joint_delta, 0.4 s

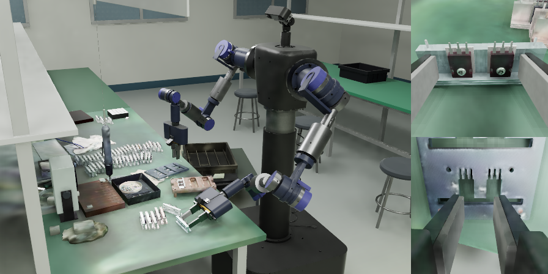R joints 122 -82 -96 -98 15 127 3, 398 -249 72, 1 0 -100, 38 -92 0, 20. L joints 49 61 16 -96 23 100 -126, 510 294 25, 91 19 -36, 20 -98 -1, 58. Camera 936 1678 903, -32 -88 -34, -94 34 0

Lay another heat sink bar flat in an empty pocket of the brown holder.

R500500500500500500500499 L500500500500500500499469
